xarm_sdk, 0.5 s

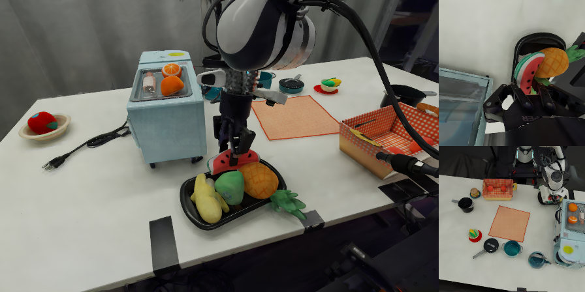R 502 214 76, -18 22 -96, -98 -15 15, 44. Camera 139 386 437, 72 -30 -63, -40 -91 -3
arm.set_servo_cartesian([501.6, 214.0, 75.8, 171.3, 14.2, -83.3])
arm.set_gripper_position(423)

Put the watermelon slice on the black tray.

arm.set_servo_cartesian([501.7, 214.2, 72.2, 171.7, 14.2, -82.3])
arm.set_gripper_position(44)
